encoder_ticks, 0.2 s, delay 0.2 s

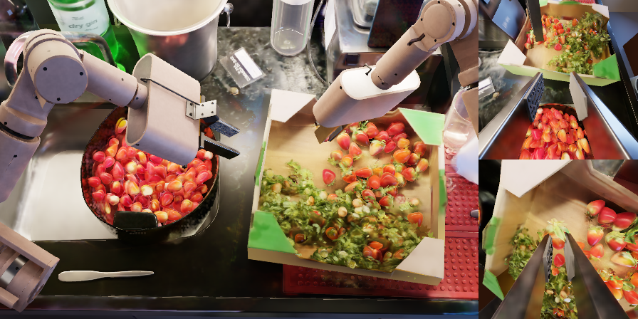R joints -36 82 66 -64 44 104 5, 538 -159 73, 3 33 -94, 34 -89 -30, 13. L joints -132 -97 125 -86 -53 90 38, 487 18 144, -3 -70 -71, -100 3 1, 34. Camera 66 18 896, 46 -2 -89, -4 -100 0
1641,2985,2797,1315,2546,3230,2109,13,547,941,3467,1068,1443,3078,2483,34

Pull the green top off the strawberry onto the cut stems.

1547,2877,2823,1217,2750,3150,1660,12,520,923,3503,1138,1428,3023,2499,34
